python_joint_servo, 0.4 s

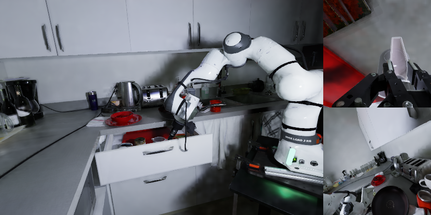R joints -23 49 41 -119 62 200 -89, 623 106 -102, 45 21 -87, -40 92 2, 25. Camera 14 844 368, 64 -73 -25, -76 -65 -7
arm.servo_j([-0.397, 0.849, 0.711, -2.075, 1.081, 3.487, -1.551])
arm.gripper.move(0.025)

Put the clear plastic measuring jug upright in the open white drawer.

arm.servo_j([-0.417, 0.861, 0.730, -2.078, 1.081, 3.503, -1.581])
arm.gripper.move(0.006)
